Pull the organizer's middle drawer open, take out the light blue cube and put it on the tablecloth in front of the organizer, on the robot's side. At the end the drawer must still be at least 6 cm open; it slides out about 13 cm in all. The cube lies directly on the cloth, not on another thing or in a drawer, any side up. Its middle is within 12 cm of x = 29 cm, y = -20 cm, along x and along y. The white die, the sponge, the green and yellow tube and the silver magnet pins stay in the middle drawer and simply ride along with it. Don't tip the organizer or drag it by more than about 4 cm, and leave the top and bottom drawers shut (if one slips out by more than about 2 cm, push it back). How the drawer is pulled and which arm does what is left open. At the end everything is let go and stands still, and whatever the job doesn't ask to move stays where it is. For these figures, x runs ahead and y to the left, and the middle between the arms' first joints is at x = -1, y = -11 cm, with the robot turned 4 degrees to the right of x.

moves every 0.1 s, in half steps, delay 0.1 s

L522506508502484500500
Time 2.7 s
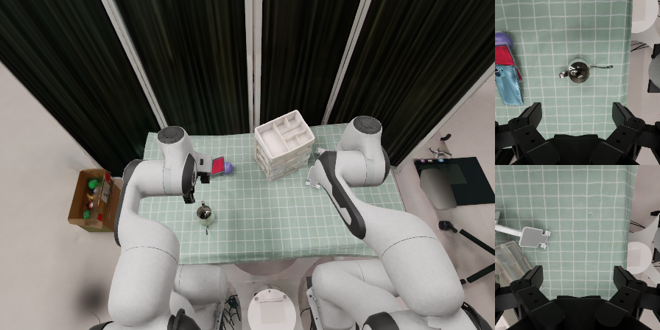C561 R566735364500600502504502400085e571652244 L441738356499600498502499400085e445652239

L543512513504468498500
L586524526504440498500
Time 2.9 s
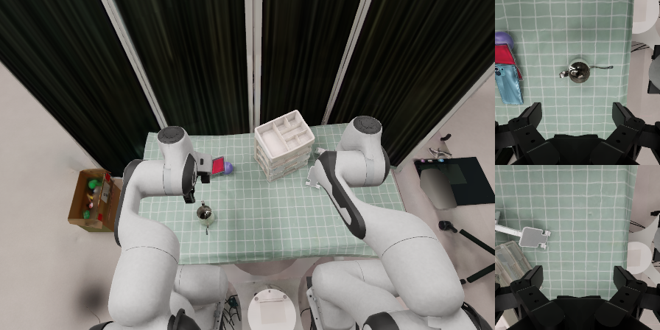C561 R566735364500600502504502400085e571652244 L442738357499600499506499400085e445652239

L620538535502420498500
L639554542502408500500
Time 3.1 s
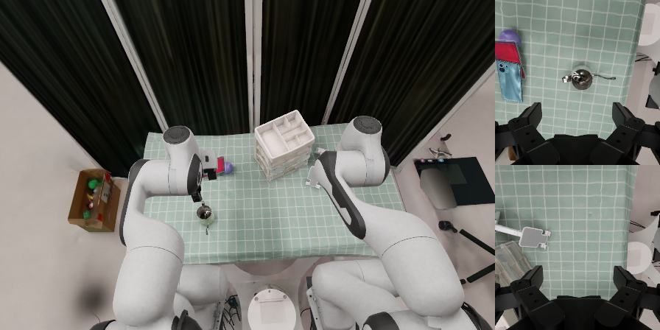C561 R566735364500600502504502400085e571652244 L448738359500600501521501402085e447652240

L643564546500402500500
L639570550502402500500
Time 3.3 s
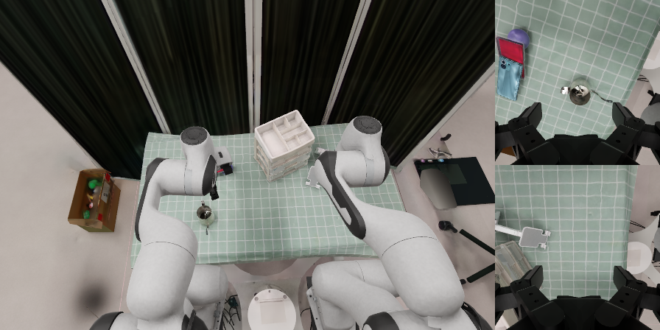C561 R566735364500600502504502400085e571652244 L459740361499600503544503410085e449651242

L635568554504402498500
L634566560508406497500
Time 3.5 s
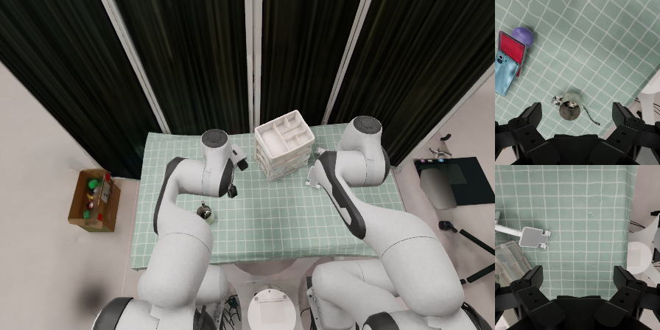C561 R566735364500600502504502400085e571652244 L470745364497600505565506424085e452650247

L636564562512408497500
L636568562516410495500
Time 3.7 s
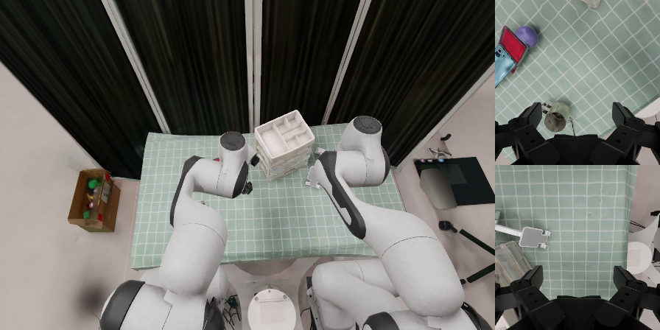C561 R566735364500600502504502400085e571652244 L479749367495599509582509443085e456648252

L636572562521412493500
L626576561524420496500
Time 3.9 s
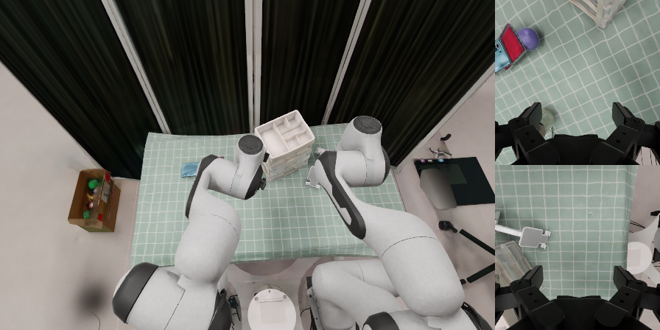C561 R566735364500600502504502400085e571652244 L487752370493599512590511459085e458647256

L591560549518444495500
L583558546516450495500
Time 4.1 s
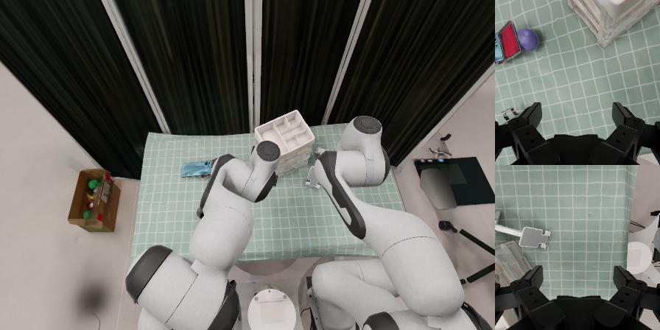C561 R566735364500600502504502400085e571652244 L499758375489598519598514485085e463647264

L559542540512462495500
L557550540516462497500
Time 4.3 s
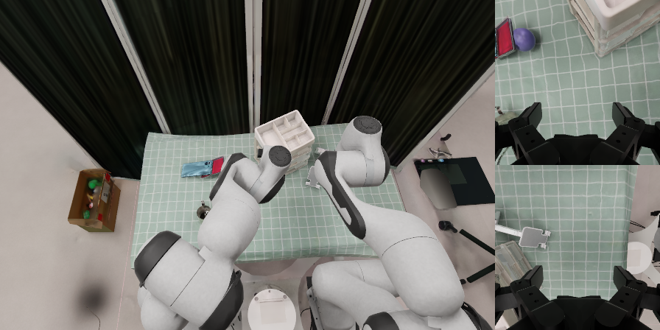C561 R566735364500600502504502400085e571652244 L504762377487596523599514497085e465646270

L562544536517468493500
L566536535519470489500
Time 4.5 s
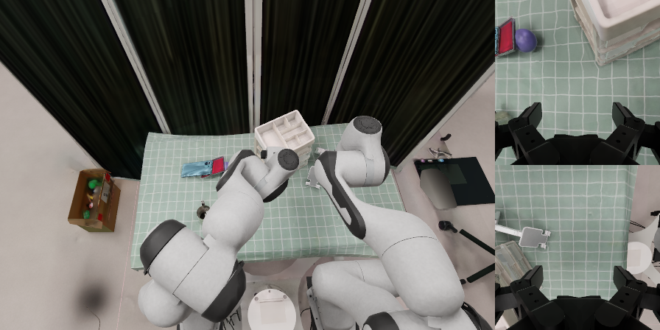C561 R566735364500600502504502400085e571652244 L507765380482595528598516507085e466646276

L566534531517474487500
L554532526511478487500e561522520
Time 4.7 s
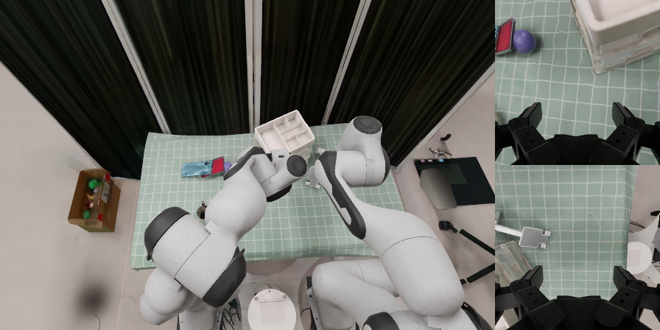C561 R566735364500600502504502400085e571652244 L511768382480593532598515515085e466647282

L564556537527470490500e653562469
L569584549544458499500
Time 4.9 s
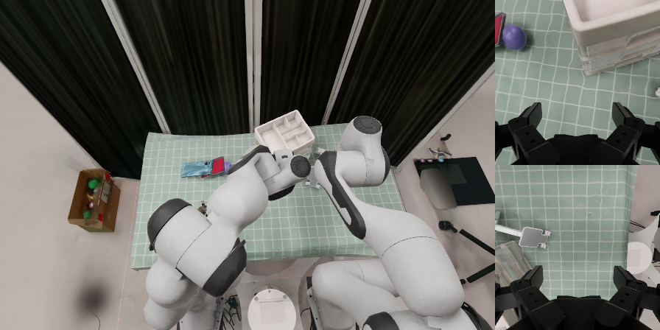C561 R566735364500600502504502400085e571652244 L517770383485593532597509521085e468648285

L554604556555458512500
L540618559559462522500
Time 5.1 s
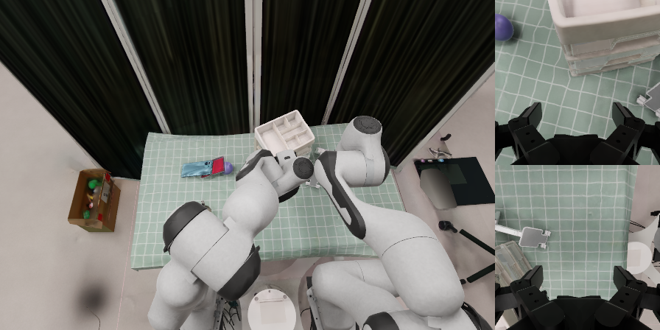C561 R566735364500600502504502400085e571652244 L523773385487592537595501532085e477651283

L522602556550474524500
L512576553541482519500
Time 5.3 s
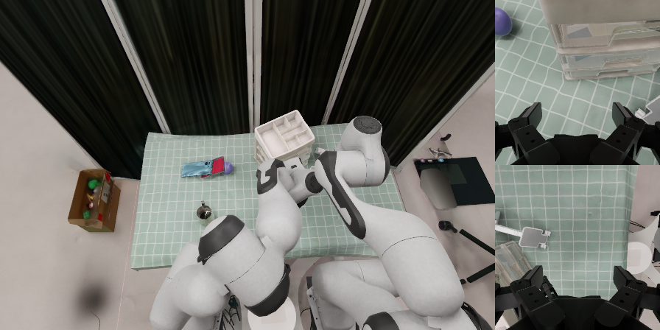C561 R566735364500600502504502400085e571652244 L527782387479586546591501540085e493660277

L505542544527490512500
L502516534516494505500e549558483
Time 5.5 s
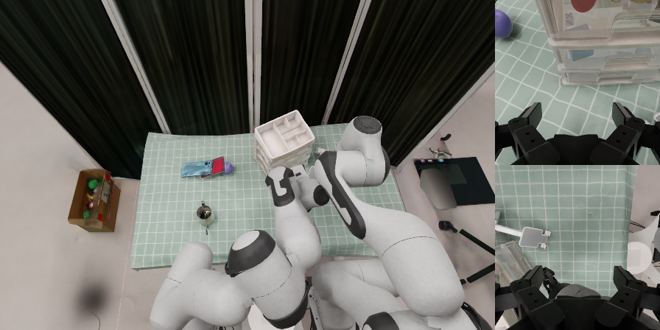C561 R566735364500600502504502400085e571652244 L527788389472580554590502544085e504670273

L502502524508496501500
L501498514
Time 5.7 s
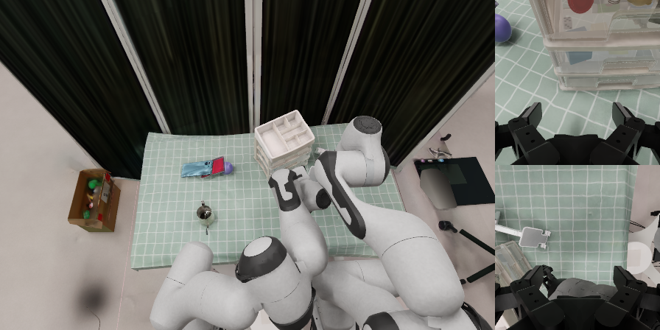C561 R566735364500600502504502400085e571652244 L528789391470577556589502545085e508675271

L499498512
L497498510
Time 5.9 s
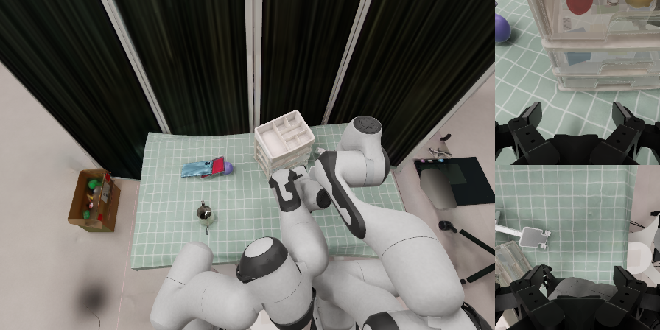C561 R566735364500600502504502400085e571652244 L528789392470577556589501546085e508675271

L497500510
L499502508
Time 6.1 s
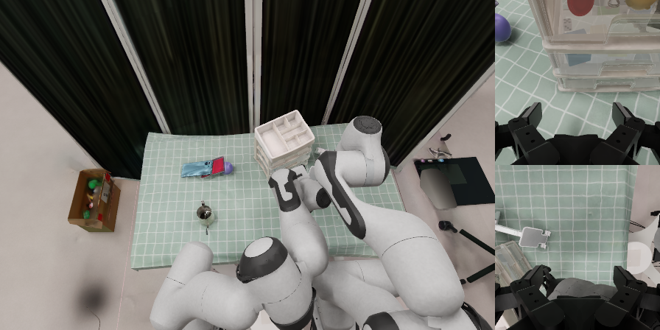C561 R566735364500600502504502400085e571652244 L528789392470577556589500546085e508675271

L499502508
L500502506
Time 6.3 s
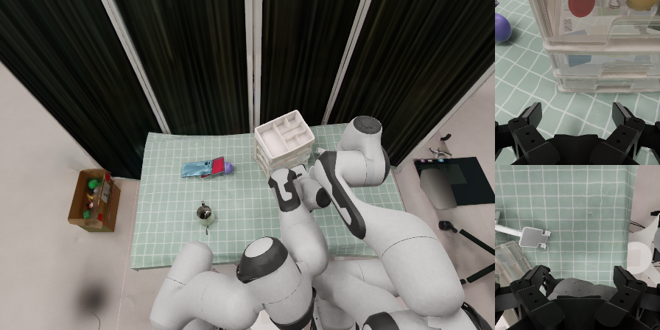C561 R566735364500600502504502400085e571652244 L528789392470577556588500547085e508675271

L500502504
hold
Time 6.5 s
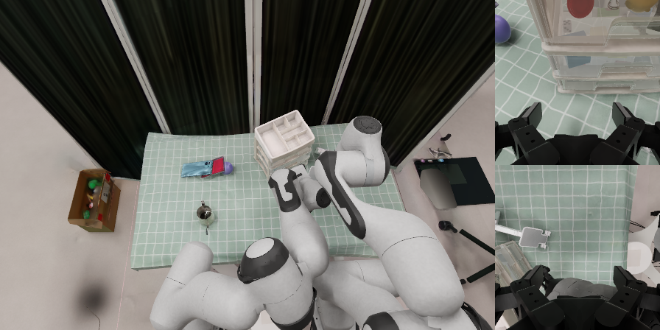C561 R566735364500600502504502400085e571652244 L528789393470577557589500546085e509676271

hold
hold
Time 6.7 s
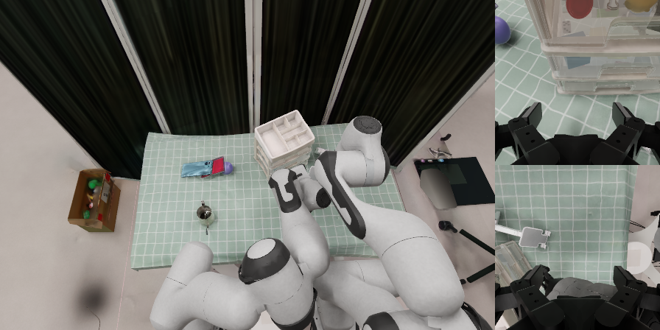C561 R566735364500600502504502400085e571652244 L528789393470576557589500546085e509676271

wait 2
L493508512
L484518525
L479518535
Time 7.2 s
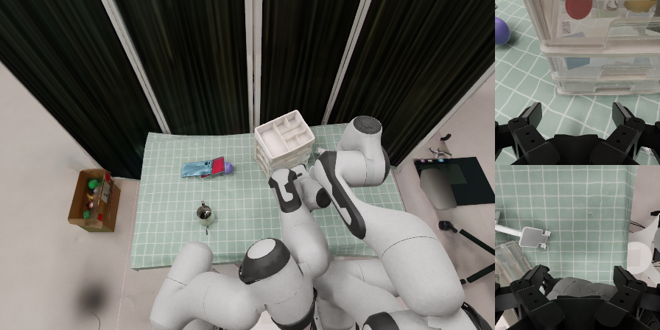C561 R566735364500600502504502400085e571652244 L528789393470576557589501546085e509677271

L479518539
L486512531
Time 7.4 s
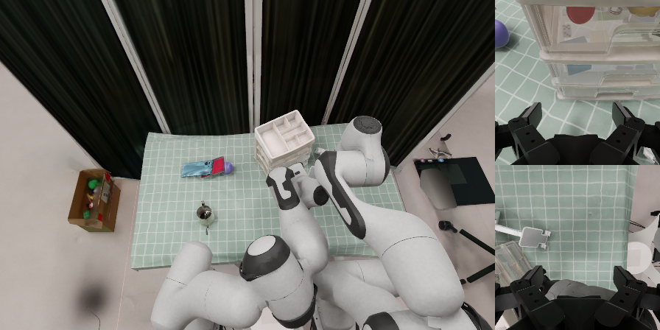C561 R566735364500600502504502400085e571652244 L525790396470576557589500546085e510677274

L492508522
L499506512
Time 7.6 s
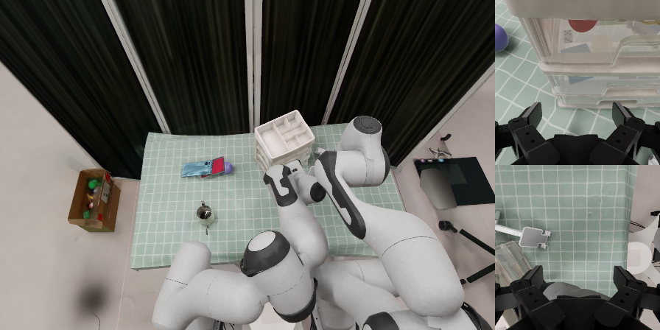C561 R566735364500600502504502400085e571652244 L523790399470576557589500546085e510678276

L504506506
L504506500
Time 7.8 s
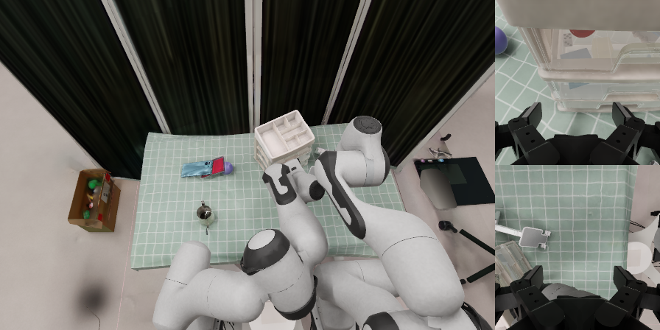C561 R566735364500600502504502400085e571652244 L523790401470576557589500546085e510678277

L504506498
L504506498
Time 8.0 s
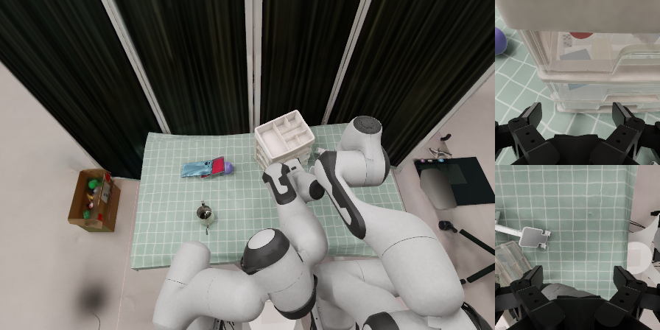C561 R566735364500600502504502400085e571652244 L523790401470576557589500546085e510678277

L504506498
L504506498
L504506498
L502504500
